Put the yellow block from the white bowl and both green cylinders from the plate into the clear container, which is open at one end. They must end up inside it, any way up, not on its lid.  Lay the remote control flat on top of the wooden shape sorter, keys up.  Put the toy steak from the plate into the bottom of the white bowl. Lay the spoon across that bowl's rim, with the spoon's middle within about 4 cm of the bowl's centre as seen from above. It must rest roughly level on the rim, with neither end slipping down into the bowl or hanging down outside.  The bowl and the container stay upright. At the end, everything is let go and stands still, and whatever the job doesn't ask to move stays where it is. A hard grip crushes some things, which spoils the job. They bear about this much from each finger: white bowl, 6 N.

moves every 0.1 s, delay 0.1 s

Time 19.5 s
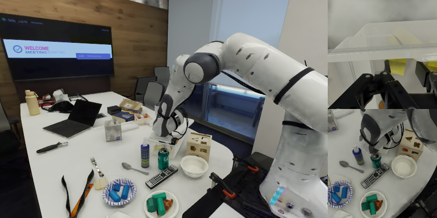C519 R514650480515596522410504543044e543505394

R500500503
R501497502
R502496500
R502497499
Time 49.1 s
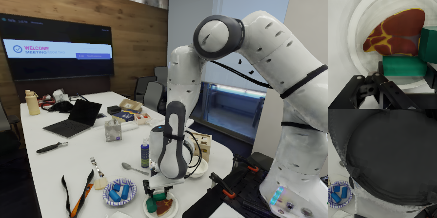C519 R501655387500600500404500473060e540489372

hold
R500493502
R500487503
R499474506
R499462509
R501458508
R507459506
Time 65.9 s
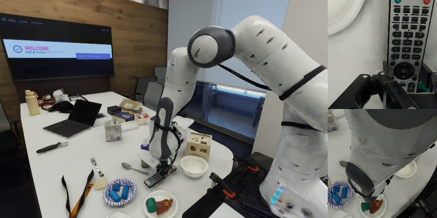C519 R503652421506600508430498572049e540491376

R512467489
R514476491499501497490
R514484493499502497490
R513488494499502497490
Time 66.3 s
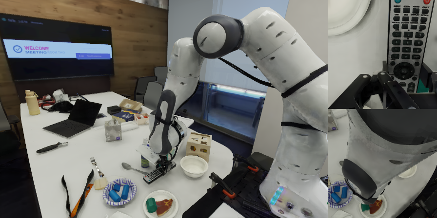C519 R504647420505600508430498571049e542486374

R512489495499502497490
R510489496499502497490
R508489496
R505491496
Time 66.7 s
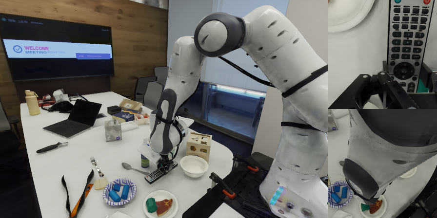C519 R506646419507599508430499572049e543485373

R502495497
R501498498
hold
R500503502
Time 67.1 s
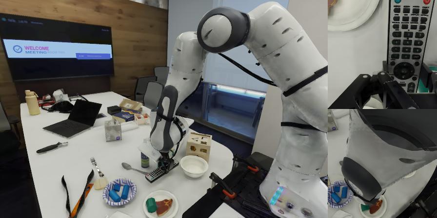C519 R507643418508599507431500572049e544482372

R500503502
R499503502
R499503502
R499503502
R499503502
R499503502
R499503502
R499502502
R498502502
R498501502
R497501502
R497501502
R498501502
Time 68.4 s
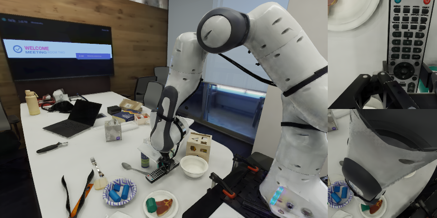C519 R507644418508599507431500573049e544483372

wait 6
R500491496
R500483492
R502470488
R504458483
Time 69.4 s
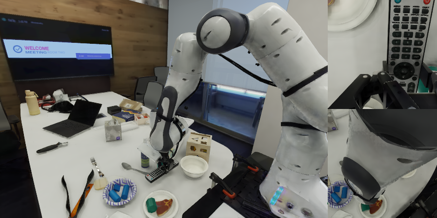C519 R506643419508599508431500573049e544482372

R520447485499497500490
R534441488499495499490
R546444495498493499490
R552449501498492499490
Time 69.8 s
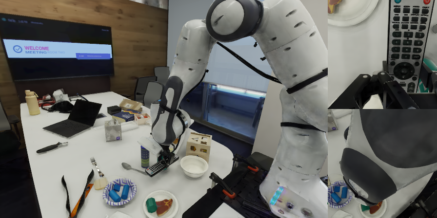C519 R508632419506599509430498571049e549474369

R552457504497491499490
R550463506497490499490
R547469509497490499490
R546472511497490500490
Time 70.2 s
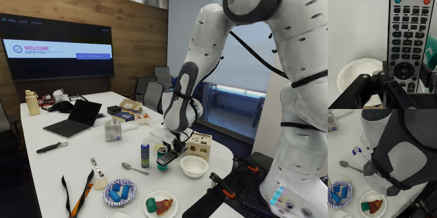C519 R520622424507599510425498566049e560465369

R544474514497490500490
R542476515497490500490
R541478518497490501490
R539480520498489501490
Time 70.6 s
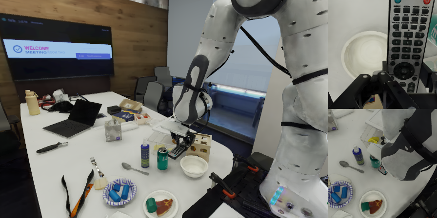C519 R532617432507599510420499560049e568460372

R538481520498489501490
R536483522498490501490
R534485524498490501490
R533487524498490501490
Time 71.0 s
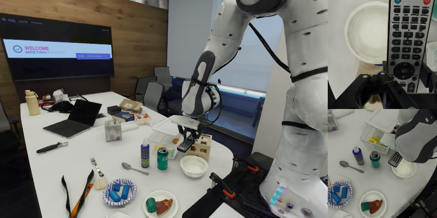C519 R544613443505599510415499553049e575458377

R530489527498489500490
R527490529498489500490
R523492531499489501490
R520494530498490501490
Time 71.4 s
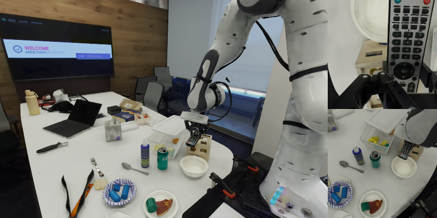C519 R553611452505599511411499547049e579458380

R517497528498491500490
R513499524498493500490
R509502519498494500490
R505503514497494500490
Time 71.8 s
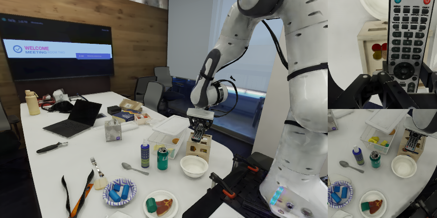C519 R560609462504599512408499540049e582458384

R502504510497495500490
R501503508497496500490
R500503507498497501490
R500502506498497501490
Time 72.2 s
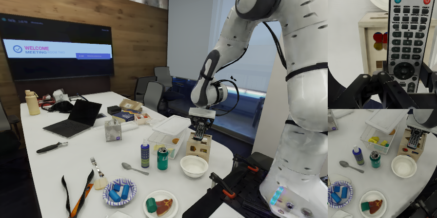C519 R562610466504599512407500537049e582460387

R500502506498497501490
R501502506498497501490
R500502505498497501490
R499502502498498501490
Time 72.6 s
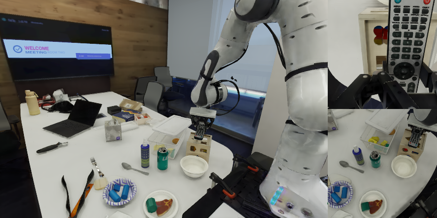C519 R563610469504599512406499535049e582460389

R497501500497498501490
R496501498497498501490
R495501497
R496501497
